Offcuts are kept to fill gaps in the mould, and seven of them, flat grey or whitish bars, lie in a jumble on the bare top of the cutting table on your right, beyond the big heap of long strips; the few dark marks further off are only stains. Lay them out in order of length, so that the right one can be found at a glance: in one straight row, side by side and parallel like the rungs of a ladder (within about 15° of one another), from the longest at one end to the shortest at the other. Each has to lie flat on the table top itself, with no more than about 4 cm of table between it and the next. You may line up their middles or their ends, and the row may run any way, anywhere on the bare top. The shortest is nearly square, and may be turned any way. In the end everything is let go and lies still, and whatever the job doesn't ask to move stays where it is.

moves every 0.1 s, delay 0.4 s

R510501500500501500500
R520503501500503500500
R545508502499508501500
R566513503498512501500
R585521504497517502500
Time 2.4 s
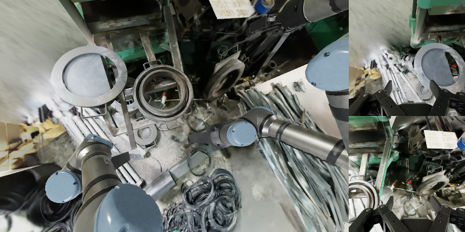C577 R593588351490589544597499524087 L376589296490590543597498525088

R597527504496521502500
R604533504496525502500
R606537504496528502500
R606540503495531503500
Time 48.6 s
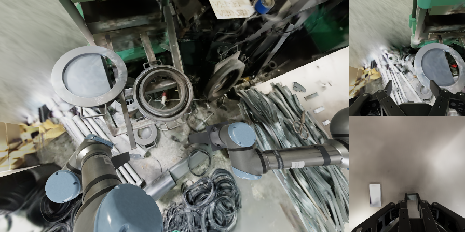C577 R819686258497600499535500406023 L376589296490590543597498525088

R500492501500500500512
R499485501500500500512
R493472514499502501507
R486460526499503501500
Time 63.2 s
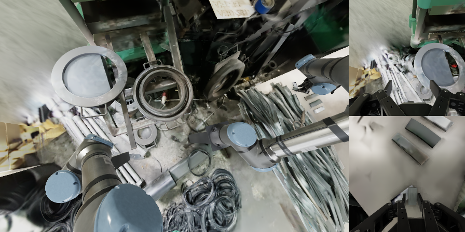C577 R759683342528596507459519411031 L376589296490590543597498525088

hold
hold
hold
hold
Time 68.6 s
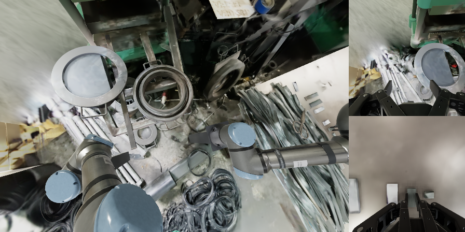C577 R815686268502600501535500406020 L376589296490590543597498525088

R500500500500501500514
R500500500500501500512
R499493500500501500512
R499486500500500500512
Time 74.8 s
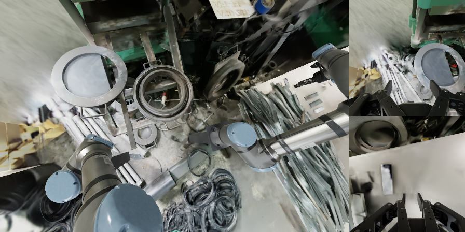C577 R757681350499600499598501521032 L376589296490590543597498525088

R472491510
R483495506
R491497504
R496497502
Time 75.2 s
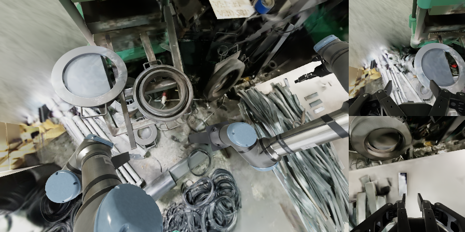C577 R746675354499600499597501524032 L376589296490590543597498525088

R498498502
R500498501
hold
hold
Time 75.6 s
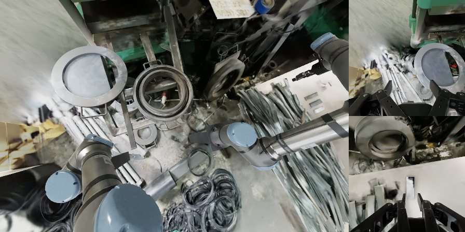C577 R743674355499600499597501525032 L376589296490590543597498525088

hold
hold
R501511499
R501521499
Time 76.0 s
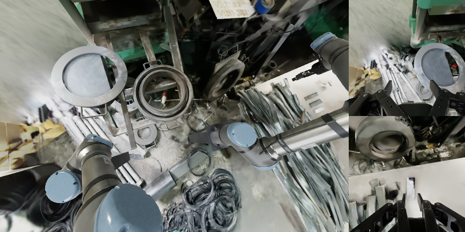C577 R743674355499600499597501525032 L376589296490590543597498525088

R501534498
R500545498500501500500
R500542498
R499536498
R499525498
R499516499
R499510499
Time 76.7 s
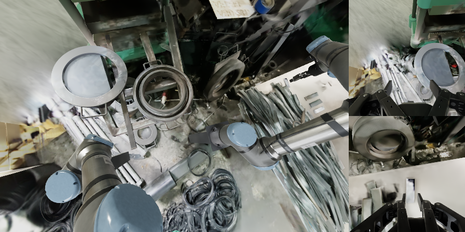C577 R743681355500600500597500524032 L376589296490590543597498525088

R499506499
R499505499
R499504499
R499503499
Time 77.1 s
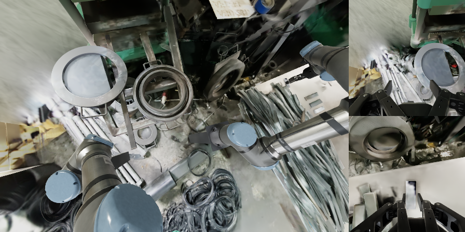C577 R743686355500600500597500524032 L376589296490590543597498525088

R499502499
hold
hold
hold
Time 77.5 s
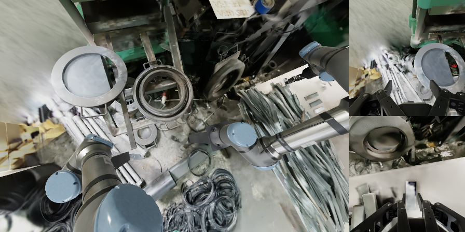C577 R743687355500600500597500524032 L376589296490590543597498525088

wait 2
R500500500500500500468
R500500501500500500468
R500500500500500500468
hold
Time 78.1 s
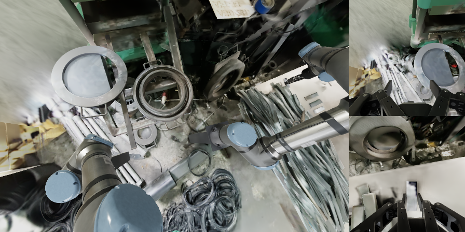C577 R743687355500600500597500524032 L376589296490590543597498525088

R501492500500500500476
R501485500500500500476
R502475499500512500476
R503465499500524499490
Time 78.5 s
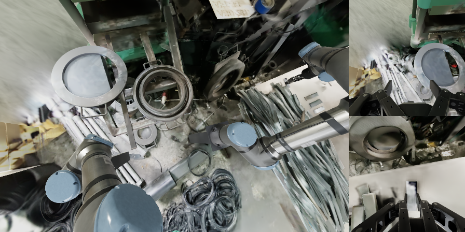C577 R743687355500600500597500524024 L376589296490590543597498525088

R507464494500541499490
R511465491500554499490
R516472486500563499490
R519477482500568499490
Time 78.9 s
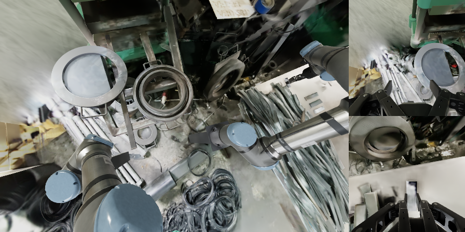C577 R743684355499600499598501519024 L376589296490590543597498525088

R522483480500571499490
R523488478500572499490
R524491477500568499490
R524494477500563500490
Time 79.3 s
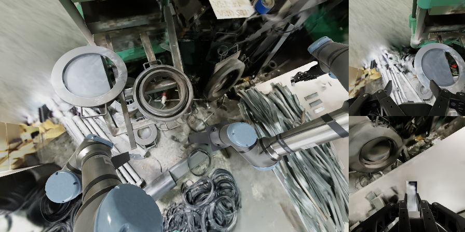C577 R746676352500600499594500467024 L376589296490590543597498525088

R521496479500551500490
R518499482500540500490
R513499488500526500490
R508500492500515500490
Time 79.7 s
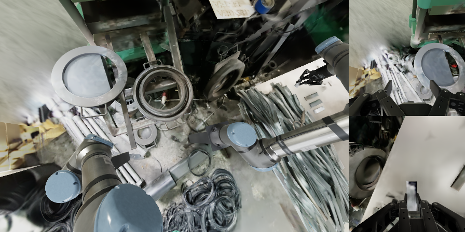C577 R751674346500600499561500421024 L376589296490590543597498525088

R505500496500508500490
R503500498500504500490
hold
hold
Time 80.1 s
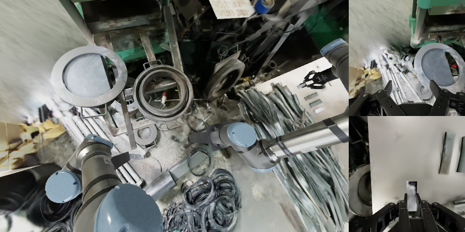C577 R755673343500600499539499408024 L376589296490590543597498525088

hold
hold
hold
hold
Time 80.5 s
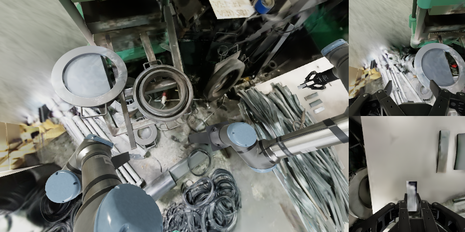C577 R755673343500600499536499407024 L376589296490590543597498525088

R507499493
R514498486
R531496468
R547494453
R561493439
R570493429
R575495423
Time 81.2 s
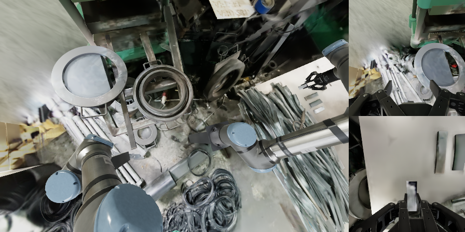C577 R758673340500600499536499407024 L376589296490590543597498525088

R578497420
R579502419
R580507419
R575518423
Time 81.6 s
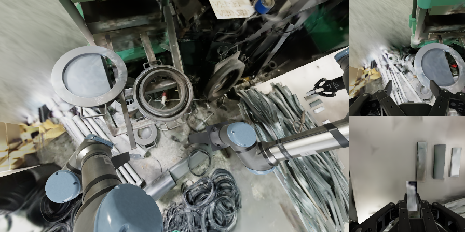C577 R772671326500600499536500407024 L376589296490590543597498525088

R570528428
R553536444
R538541459
R523536474
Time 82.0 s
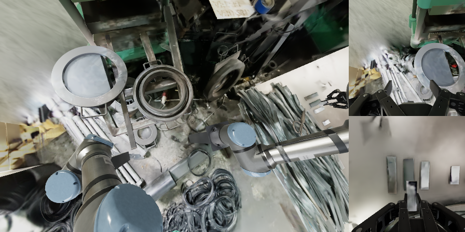C577 R792672307500600500536500407024 L376589296490590543597498525088

R513530485
R507520492
R504512496
R502506498
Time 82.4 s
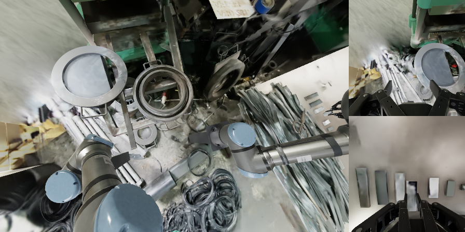C577 R804681294499600500536500407024 L376589296490590543597498525088

R501503499
hold
hold
R501501500500501500514
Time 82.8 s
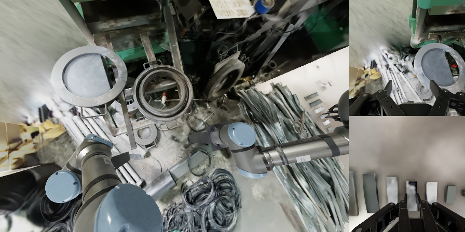C577 R805685292499600500536500407024 L376589296490590543597498525088

R500501500500501500512
R500493500500501500512
R500484500500500500512
R497461501500500500507
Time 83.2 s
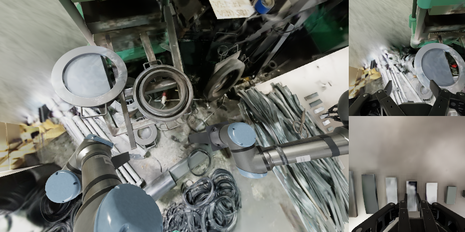C577 R806686292500600500536500407024 L376589296490590543597498525088

R494439501
R484417504
R474403506
R463403508
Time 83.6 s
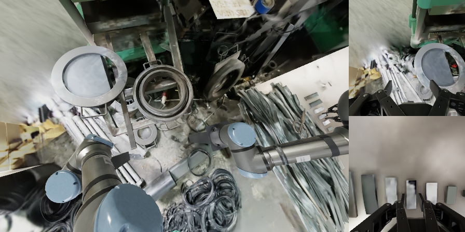C577 R805685292499600499535500407036 L376589296490590543597498525088

R456408509
R455430508
R458449508500499500500
R469469506
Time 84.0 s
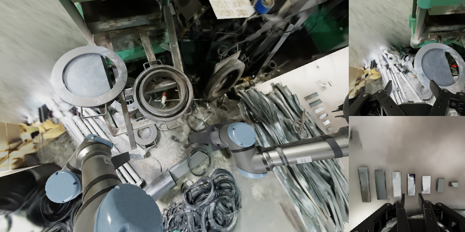C577 R802665293499600499536500407036 L376589296490590543597498525088

R480482504
R488490502
R494494501
R497495501
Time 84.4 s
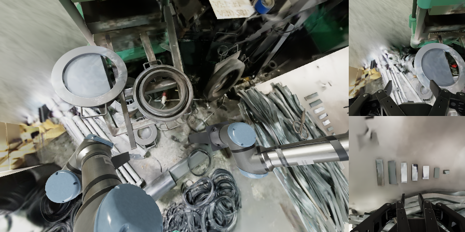C577 R792649294499600499536500407036 L376589296490590543597498525088

R498496501
R499497501
R499498501
hold
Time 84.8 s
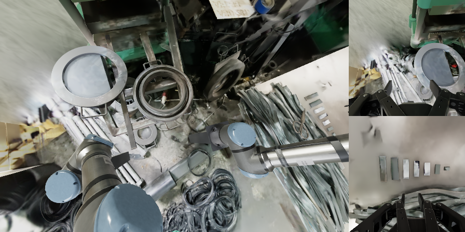C577 R789648295499600499536500407036 L376589296490590543597498525088

hold
hold
hold
hold
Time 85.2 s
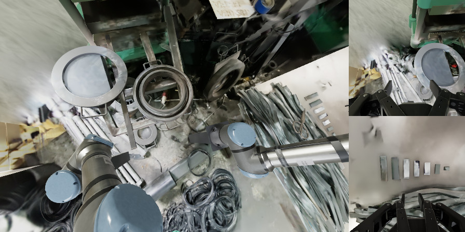C577 R789647295500600499536500407036 L376589296490590543597498525088

hold
hold
hold
hold
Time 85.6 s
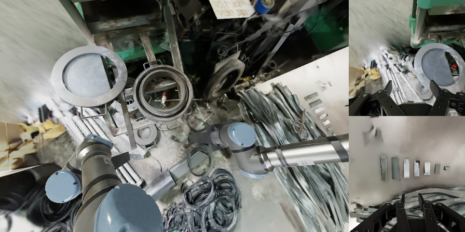C577 R789647295499600499536500407036 L376589296490590543597498525088

hold
hold
hold
hold
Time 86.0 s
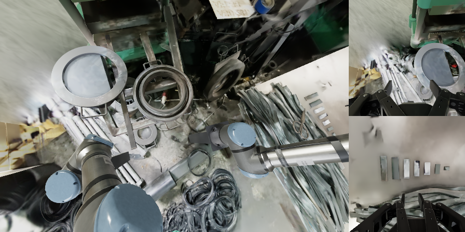C577 R789647295499600499536500407036 L376589296490590543597498525088

hold
hold
hold
hold
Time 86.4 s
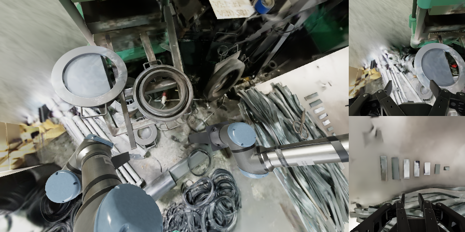C577 R789647295500600499536500407036 L376589296490590543597498525088

done
